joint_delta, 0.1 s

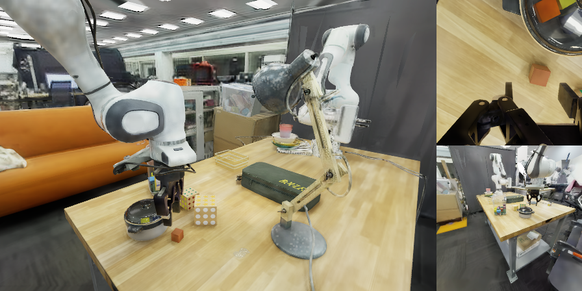R joints 8 25 -20 -129 15 151 46, 519 -129 88, -2 0 -100, 95 32 -2, 55. Camera 143 -477 440, 84 46 -29, 49 -87 1

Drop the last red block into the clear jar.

R490520511526515502500501
